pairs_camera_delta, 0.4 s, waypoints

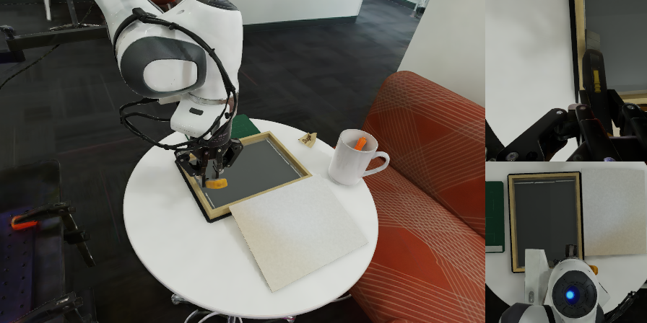R -71 36 638, -11 73 67, 91 -21 37, 25. Camera 551, 9 -74 -67

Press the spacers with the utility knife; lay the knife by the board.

position x=+1 y=+3 z=-3 rotation rx=-0.2 ry=-1.5 rz=-2.2 grip=-25
